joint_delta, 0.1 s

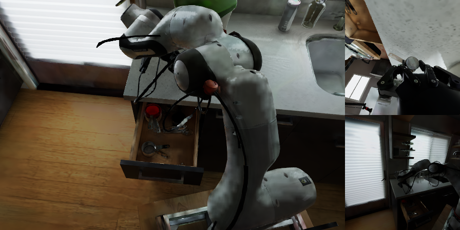R joints 6 45 14 -78 -38 87 129, 613 35 48, -31 -61 -73, 95 -26 -19, 50. Camera -125 238 881, 54 -11 -84, -19 -98 1

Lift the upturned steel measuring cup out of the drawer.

R516550492558491446456460
